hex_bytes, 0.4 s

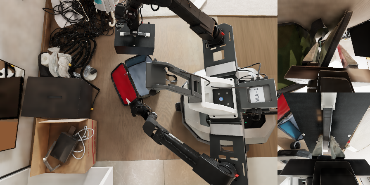R -23 855 532, 1 100 0, 4 0 100, 19. L -57 1117 167, -54 56 63, -84 -31 -45, 59. Camera 1193, 0 98 18, 100 0 0

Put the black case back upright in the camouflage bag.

76260E8067F9800AB8FFF800800800800800800680
